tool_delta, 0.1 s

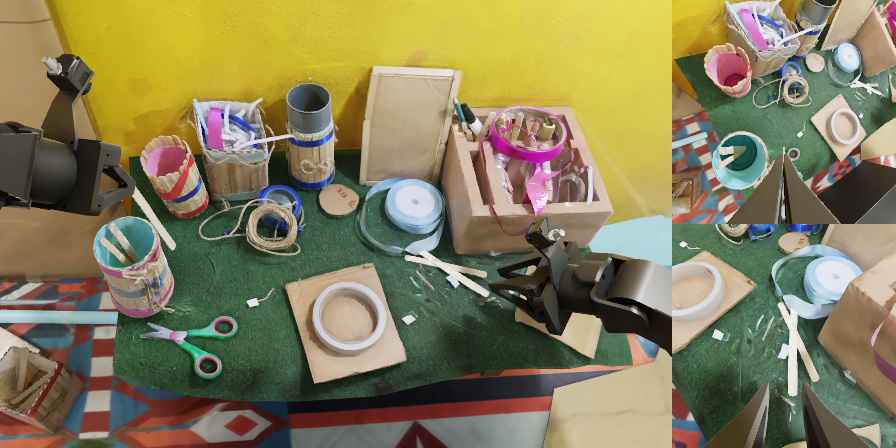R 259 671 350, -63 65 42, 56 0 83, 25. L -191 499 359, 43 79 43, 89 -31 -33, 0. Camera 738, 5 84 54, 100 -6 0

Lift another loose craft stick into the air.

R490508506499498501499 L505497486505502506499
